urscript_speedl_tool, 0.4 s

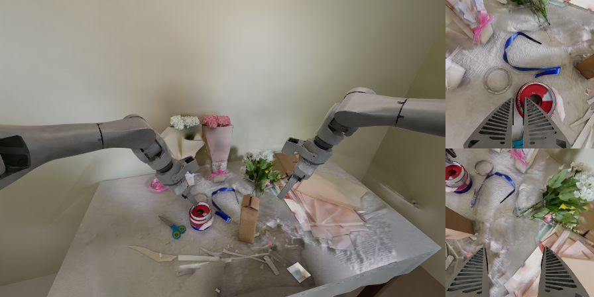R 249 515 538, -26 95 18, 57 0 82, 109. L -127 580 525, 26 94 21, 63 0 -78, 20. Base. Camera 667, 0 52 85, 100 1 0

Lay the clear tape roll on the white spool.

speedl(in_tool([0.000, 0.000, 0.000, 0.00, 0.00, 0.00]), a=5) # right
rq_move(22) # right
speedl(in_tool([-0.001, -0.015, -0.177, -0.02, 0.01, 0.00]), a=5) # left
rq_move(209) # left
set_base([0.000, 0.000, 0.000])
